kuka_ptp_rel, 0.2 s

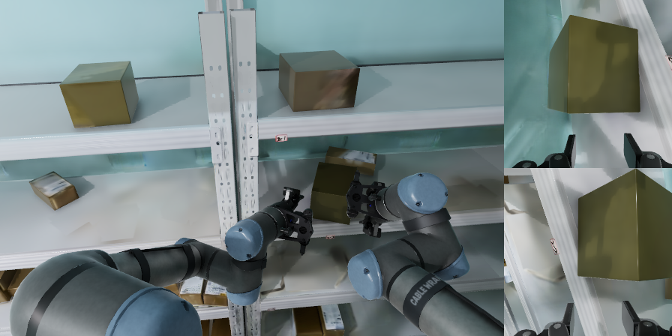R joints -65 -68 -126 -37 77 -61, 502 -280 94, 66 6 -75, 74 -18 64, 48. L joints -113 -99 -121 19 83 86, 539 -104 91, 81 -47 -36, -37 8 -93, 47. Camera -181 -5 696, 83 4 -55, 3 -100 -2

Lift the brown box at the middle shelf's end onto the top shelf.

R: PTP_REL {A1 0.46, A2 -0.13, A3 -0.82, A4 0.99, A5 -0.76, A6 0.52}
R: GRIP(47.5)
L: PTP_REL {A1 0.13, A2 -0.82, A3 -0.35, A4 1.53, A5 -0.25, A6 0.08}
L: GRIP(46.3)
